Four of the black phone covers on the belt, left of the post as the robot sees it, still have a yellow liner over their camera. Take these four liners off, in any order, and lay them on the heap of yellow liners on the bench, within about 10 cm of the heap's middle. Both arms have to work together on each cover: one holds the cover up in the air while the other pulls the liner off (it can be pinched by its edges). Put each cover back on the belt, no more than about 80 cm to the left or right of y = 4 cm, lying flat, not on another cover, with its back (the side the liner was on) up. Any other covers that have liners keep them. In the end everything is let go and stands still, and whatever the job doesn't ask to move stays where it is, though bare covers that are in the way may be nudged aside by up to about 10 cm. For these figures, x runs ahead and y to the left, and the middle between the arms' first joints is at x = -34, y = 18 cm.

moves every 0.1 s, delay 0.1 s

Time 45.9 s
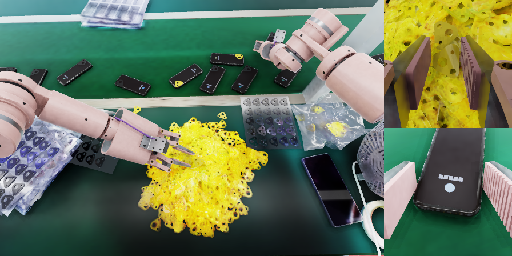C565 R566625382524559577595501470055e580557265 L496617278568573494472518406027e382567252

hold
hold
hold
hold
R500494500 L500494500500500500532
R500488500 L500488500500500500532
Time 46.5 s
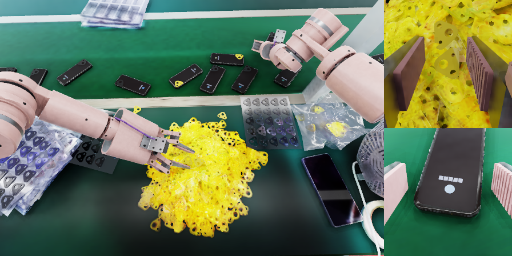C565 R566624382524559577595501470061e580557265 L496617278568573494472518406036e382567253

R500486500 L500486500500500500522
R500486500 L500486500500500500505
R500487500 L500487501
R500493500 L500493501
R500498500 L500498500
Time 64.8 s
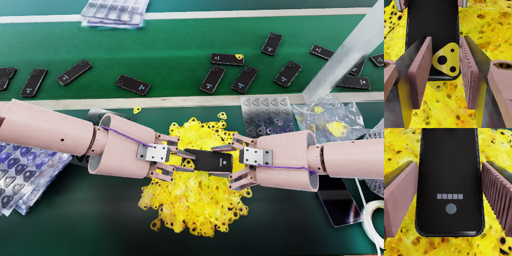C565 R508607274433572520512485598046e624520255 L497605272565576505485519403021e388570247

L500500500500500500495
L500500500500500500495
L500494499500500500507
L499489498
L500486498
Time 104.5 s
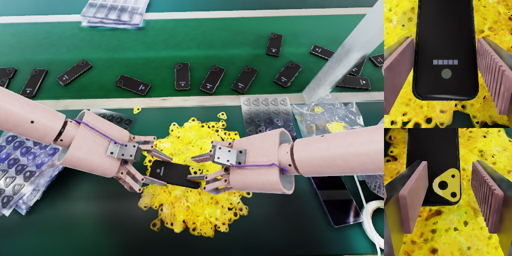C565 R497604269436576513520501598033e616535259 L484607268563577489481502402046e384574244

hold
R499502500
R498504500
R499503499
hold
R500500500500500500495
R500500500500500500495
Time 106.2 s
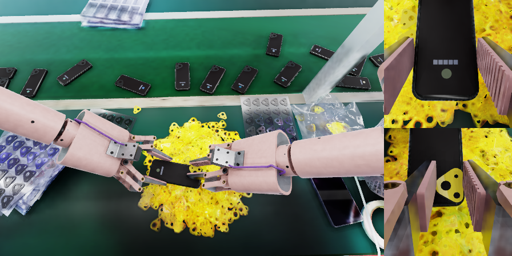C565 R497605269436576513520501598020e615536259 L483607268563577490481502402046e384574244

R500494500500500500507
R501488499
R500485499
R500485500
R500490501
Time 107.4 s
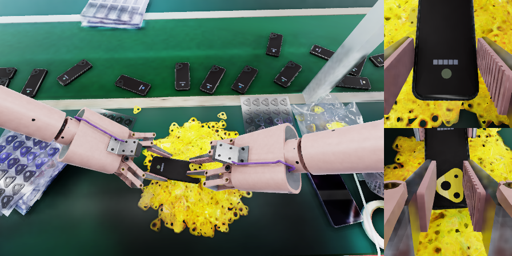C565 R497599268436576512520501598020e616533260 L483608274564577494489502401046e383574245

L450519636498452500490e488495509
L425520645500448499490e486495509
L405518635501449499490e487494509
L402515610502456498490e488494508
L416510578502467498490e490495506
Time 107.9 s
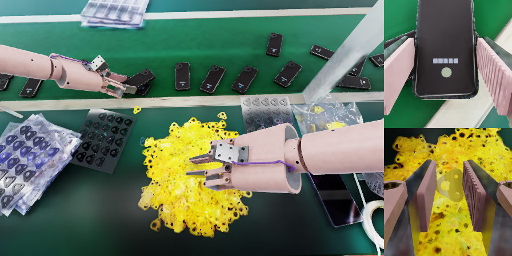C565 R497599269436576512520501598020e616533260 L446618341546576545571499429046e377572248

L446506543501481499490e494497504
L479501516501493499490e498499501
L496500502
hold
hold
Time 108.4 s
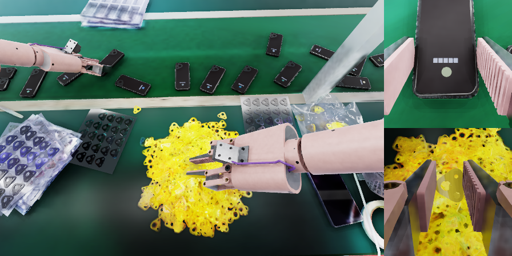C565 R497599269436576512520501598020e616533260 L426620358535574557586499449046e375571250

hold
R500506500 L501502500
R500512500 L500504500
R500515499 L499504500
R500515499 L500504500
R500511499 L500503500
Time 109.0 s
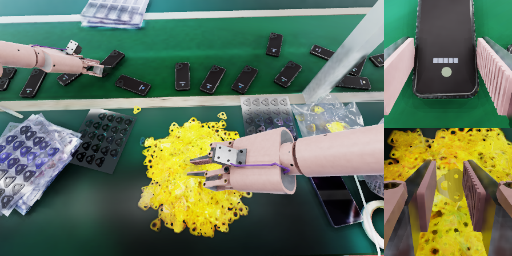C565 R497603269436576513520501598020e616535260 L426621358535574557586499449046e375571250

R500512499 L500503500
R500514500 L500504500
R500514499 L500504500
R500514500 L500504500
R500512499 L500503500
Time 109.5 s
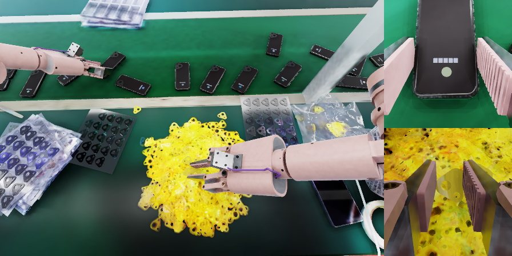C565 R497610269436576513520501598020e615539258 L426623358535574557586499449046e375571249

R501510499 L500504500
R500509499 L500505500
R500509500 L500503500
R500510500
R500506500500500500514 L500500500500500500516
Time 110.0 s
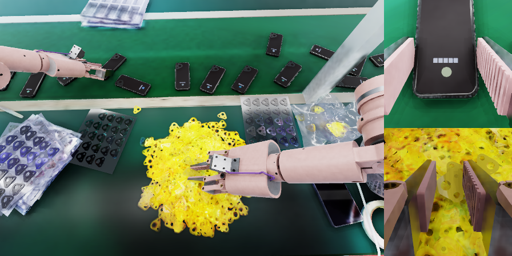C565 R497615269436576513520501598020e615541257 L426625358535574557586499449046e375571249

R500502499500500500514 L500500500500500500516
R500500499500500500510 L500500500500500500513
hold
hold
hold
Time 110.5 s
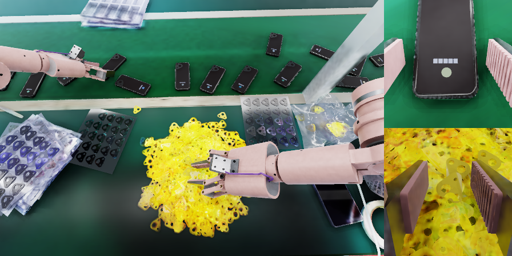C565 R497616269436576513520501598032e615542257 L426625358535574557586499449060e375571249

hold
R500494500 L500494500
R500488500 L500488500
R500486500 L500486500
R500486501 L500485500
R500487501 L500486500
R502487500500500500532 L499487498
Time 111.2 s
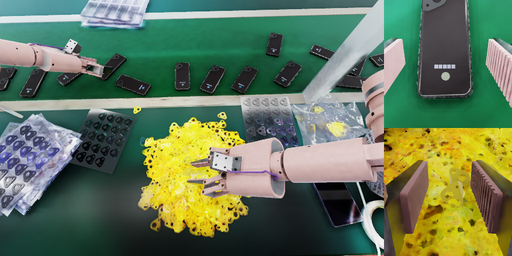C565 R497611268436576512520501598032e616539258 L426619357534575557586500449060e375571250

R505487499500500500532 L498487496
R506487499500500500522 L497487495
R504490500500500500506 L497490497
R504490500 L498491497
R506488499 L497489495
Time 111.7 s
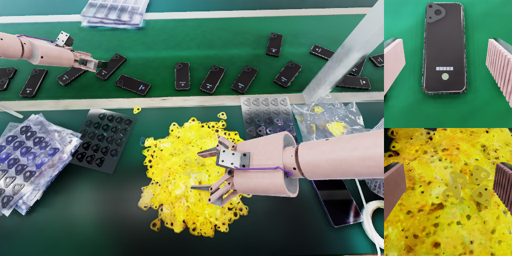C565 R499604268436576512520501598063e618534258 L426613356535574557586500448060e375571250

R506487499 L497487495
R505490500 L498491496
R502495501 L499496499
hold
hold
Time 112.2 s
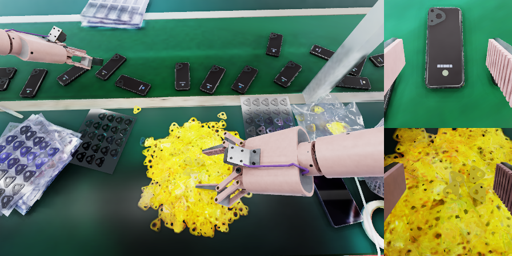C565 R501600268436576512520501598063e620531257 L425608354535574557586500448060e374571250

hold
hold
hold
hold
hold
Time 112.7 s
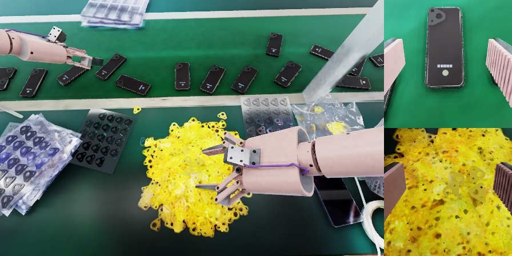C565 R501600268436576512520501598063e620531257 L425608354535574557586499448060e374571250

hold
hold
hold
hold
hold
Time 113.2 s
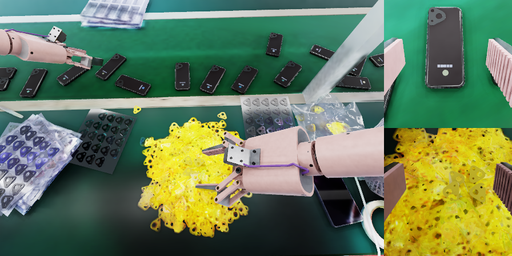C565 R501600268436576512520501598063e620531257 L425608354535574557586499449060e374571250

hold
hold
hold
hold
hold
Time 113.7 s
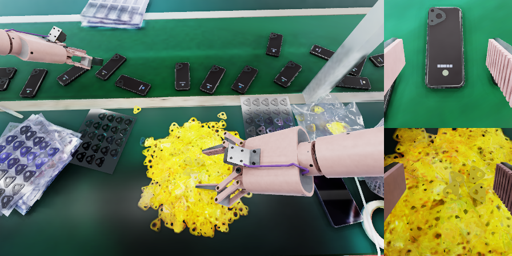C565 R501600268436576512520501598063e620531257 L425608354535574557586499449060e374571250

done
